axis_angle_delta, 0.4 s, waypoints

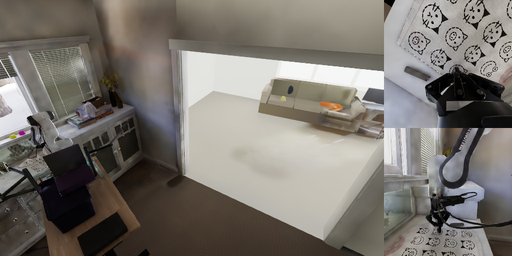R 492 95 20, -3 0 -100, 52 85 -2, 1. Camera -2008 -5 1477, 63 -58 -52, -68 -73 0

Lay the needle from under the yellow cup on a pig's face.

position: 0.9 -0.2 -0.2; rotation: 0.11 -0.97 0.22 1.2; gripper: 0.0
